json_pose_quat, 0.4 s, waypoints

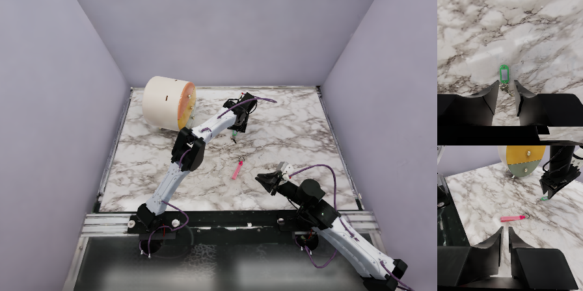R 156 -125 120, 61 79 -10, 79 -61 0, 13. L 442 -58 42, 47 -12 -87, -27 -96 -1, 35. Camera -113 44 852, 49 -1 -87, -1 -100 0
{"right": {"position": [0.156, -0.125, 0.120], "rotation": [0.296, -0.667, -0.327, -0.601], "gripper": 0.013}, "left": {"position": [0.442, -0.058, 0.042], "rotation": [0.030, 0.959, -0.133, 0.249], "gripper": 0.035}}

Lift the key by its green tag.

{"right": {"position": [0.157, -0.125, 0.120], "gripper": 0.012}, "left": {"position": [0.449, -0.057, 0.023], "rotation": [0.026, 0.959, -0.127, 0.254], "gripper": 0.034}}
